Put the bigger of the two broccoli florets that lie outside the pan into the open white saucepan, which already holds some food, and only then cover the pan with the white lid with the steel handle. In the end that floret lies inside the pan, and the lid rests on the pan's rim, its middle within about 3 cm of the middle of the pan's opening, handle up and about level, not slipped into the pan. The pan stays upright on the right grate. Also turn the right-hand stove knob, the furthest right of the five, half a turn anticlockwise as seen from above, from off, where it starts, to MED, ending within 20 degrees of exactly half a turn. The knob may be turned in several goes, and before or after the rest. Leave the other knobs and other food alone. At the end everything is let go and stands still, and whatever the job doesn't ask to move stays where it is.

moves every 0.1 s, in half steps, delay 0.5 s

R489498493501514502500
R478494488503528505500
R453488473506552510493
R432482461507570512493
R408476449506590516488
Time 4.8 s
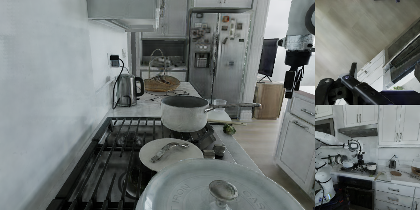C518 R631549432514599508429516431086e686472325

R395470442506604516493
R388474440504614518488
R385482441502618517493
R382498446500620516488
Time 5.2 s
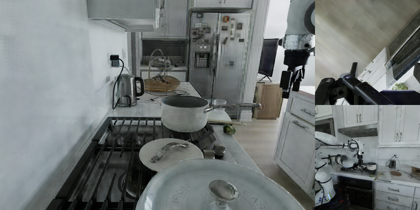C518 R627548430513599508419515443082e685471325

R378512452498620514493
R371528462496618514489
R365540471496618515494
R367552478494616515490
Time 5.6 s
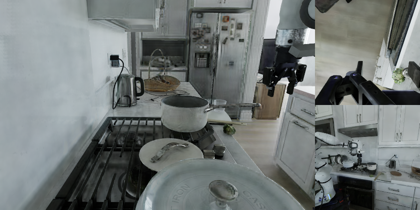C518 R610545421507600507401507491067e682471323

R368558482492614516494
R386556487490606514492
R399554490490598514500
R427546495491586512500
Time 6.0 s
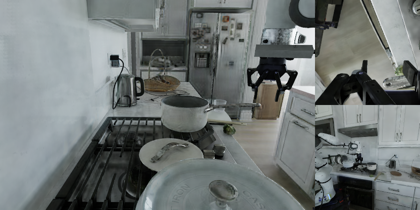C518 R592548412502600505412500548054e676471324

R447540498491576510500
R468528502492562508500
R481520503494550509500
R487510503494532507500
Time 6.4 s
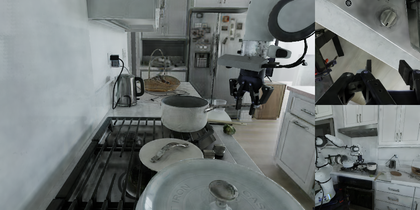C518 R575557407498600503451496587043e668470330

R491504502497518505500
R494502498499510504500
R494500498499508504500
R494500498499506504500
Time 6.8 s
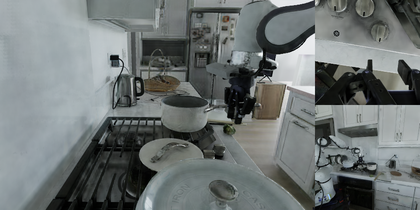C518 R567564407495600501485498599041e664470335

R494500498499506504500
hold
hold
hold
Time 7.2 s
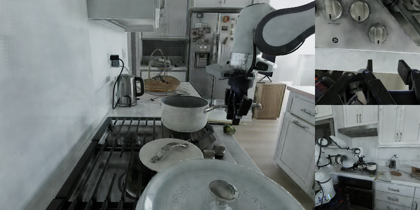C518 R567564407494600501494499600041e663470335

hold
hold
hold
hold
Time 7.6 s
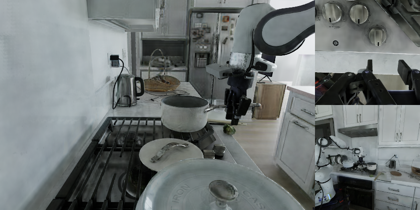C518 R566564407492600500496500600041e663470335

R494514498
R486532496500496500500
R474560495
R466584495499494498500
R465596499499494498500
R468600502499494496500
R478590507
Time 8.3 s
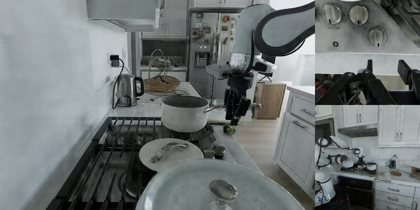C518 R566565407492600500497499600041e663470336

R484578506
R488558507
R490544506
R493526504
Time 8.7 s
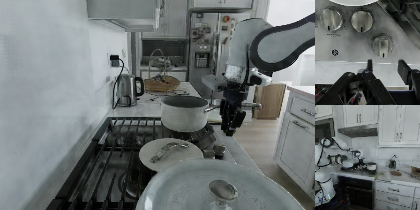C518 R562576405491600499495500600041e660470340

R495514503
R495508503
R495506503
R497506503505498497460
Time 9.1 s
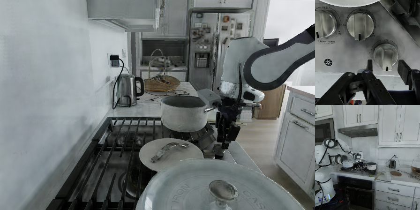C518 R560587406491600498495501600041e656471346

R497506503505498497460
R496506501502498499462
R498506501501498498472
R498504499500498500481
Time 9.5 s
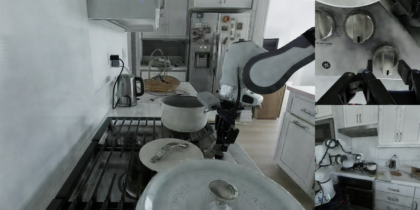C518 R560588406491600498495501600041e655472348

R499504498498500499485
R499504498498500499485
R499504498498500499485
R499504498
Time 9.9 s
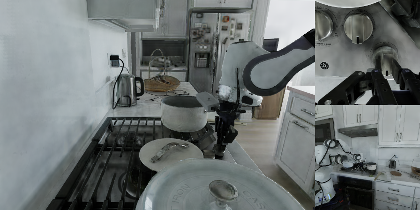C518 R559589406492600500494499600017e655472348

R499504496
R499504498
R499504498
R499504498
R499504498
R499504498
R499504498
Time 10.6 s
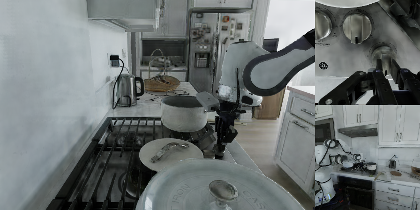C518 R559589406492600501494499600015e655472348

R499504498
R499504498
R499504498
R499504498
R499504498500484500490
R499504498501468498490
R499504498504436499490
R499504496506414500490
R499504496506386500490
R499504496509368498490
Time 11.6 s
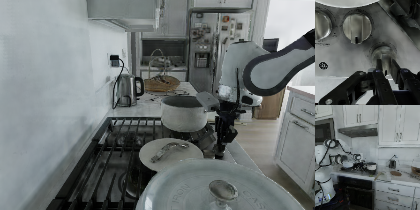C518 R559589406492600501494499600015e655472348

R499504496511356499490
R500504494511350499490
R500504494511348499490
R502504492511348499490
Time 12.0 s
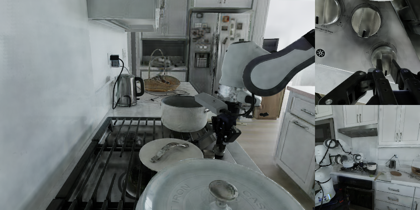C518 R559589407492600501465497594015e655472348

R502504492511348499490
R503504490511346499490
R504504491511346499490
R504504491508346500490
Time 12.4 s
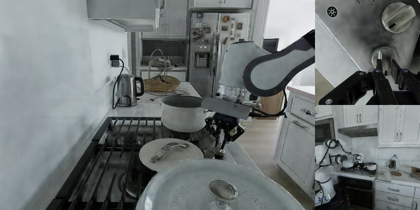C518 R559589407492600501413493549015e655472348

R506504491508348500490
R508504492508346500490
R508504492508360500490
R510504492506374500490
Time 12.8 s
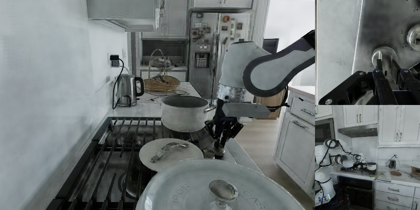C518 R558589407492600501404493474015e655472348

R510504494504402499490
R510504494502424499490
R509504496501450498490
R511504497498468499490
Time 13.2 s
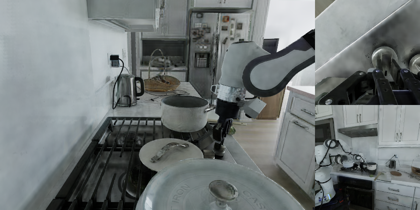C518 R558588407492600501447497415015e654472348

R511504497498482499526
R511504497498488499526
R511504497496492499526
R508498500498494499517
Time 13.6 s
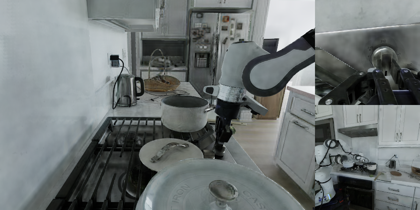C518 R558588407492600501493501400015e654472348

R506492502499496502507
R504488501
R504488501
R504490501
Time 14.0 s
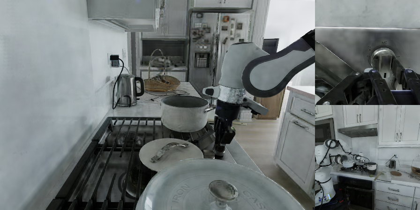C518 R558589406492600501501501400024e654472348

R504492499
R504494499
R505498497
R504500499
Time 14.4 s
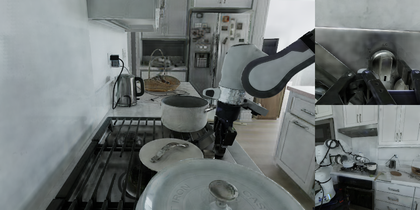C518 R559590406492600499504500400041e654472349

R502502499
hold
hold
hold
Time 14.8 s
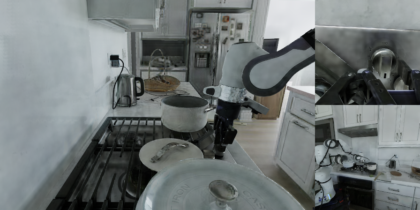C518 R559589406492600500504500400041e655472348

hold
R502480501501498498500
R502460501501496498500
R505422503501490498500
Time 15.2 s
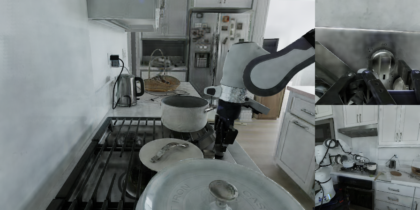C518 R559589406492600500504500400041e655472347

R504392507501486498500
R512360524501482496506
R518344540501478496506
R527344569501478496513
R534354592501478496509
R544384617499478496516
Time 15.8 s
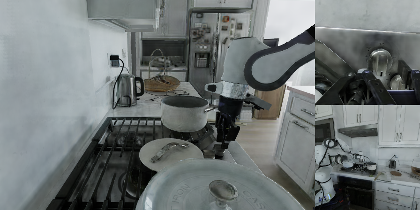C518 R560584405493600500507500400041e657471345

R549412637499478496509
R558452656500480494515
R561484669500480492508
R561518671500482492513
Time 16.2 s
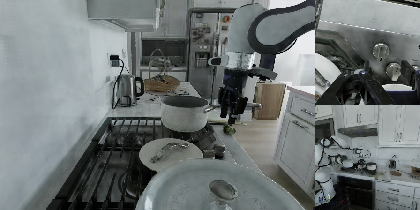C518 R564561410496600500517501401053e661470340

R557540668500482492506
R548566649500484492509
R540584632502486492500
R524604599503490495505
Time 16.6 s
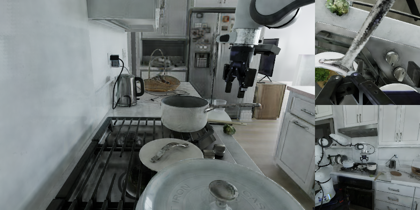C518 R574546427496600500527501404072e662470343

R509616575505492495500
R499612551505494497500
R495606534505496497500
R496584524507498498500
